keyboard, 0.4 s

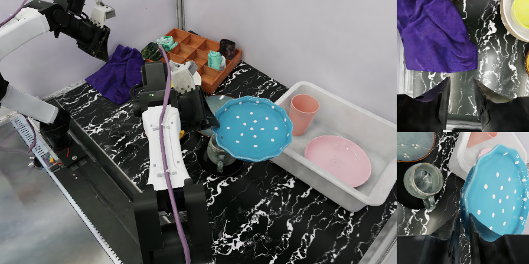R 37 573 524, 65 53 55, 74 -62 -27, 10. L -320 622 877, 43 75 50, 76 0 -65, 30. Camera 823, 0 76 65, 100 0 0

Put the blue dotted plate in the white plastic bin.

R> d50 r7 w14 e1 j1 x10 L> x1
